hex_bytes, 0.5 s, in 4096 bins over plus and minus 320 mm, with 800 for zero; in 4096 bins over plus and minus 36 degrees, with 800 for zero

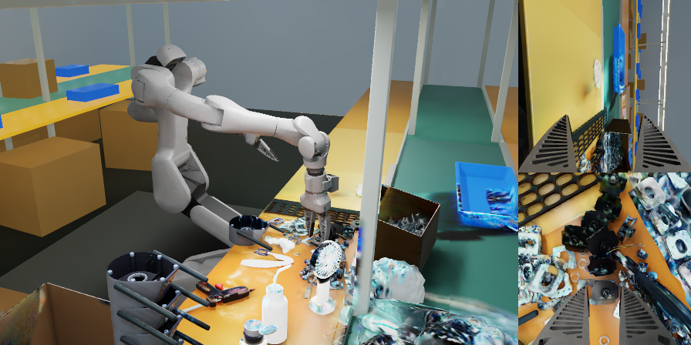R 200 782 1508, 7 99 7, 67 0 -75, 55. L 100 621 2020, 87 38 -31, 35 -93 -14, 119. Camera 813, 0 34 94, 100 0 0

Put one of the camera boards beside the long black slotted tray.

7EF7FF8427F68BA80886F80080080080080080002E
